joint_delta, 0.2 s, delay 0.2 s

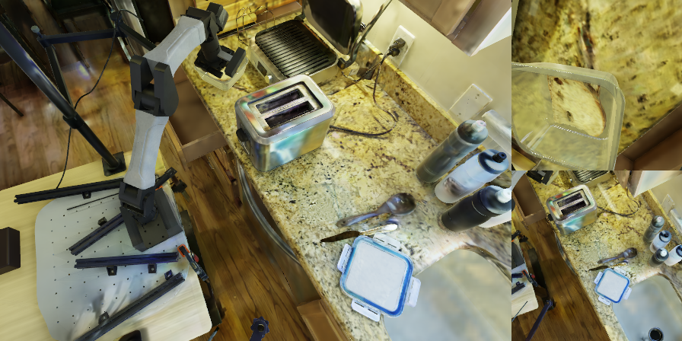R joints 38 139 135 -69 -4 98, 392 383 114, 19 25 -95, -82 -49 -29, 50. Camera 156 -398 826, 22 40 -89, 88 -48 0

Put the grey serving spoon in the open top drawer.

R490358446336618214499
